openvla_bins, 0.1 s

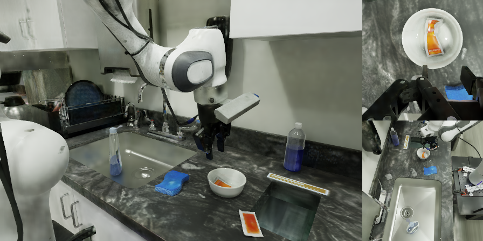R 102 95 672, 14 90 42, -74 38 -56, 49. Camera 422, -1 -96 -28

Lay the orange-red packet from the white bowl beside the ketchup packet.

131 130 128 128 125 126 128
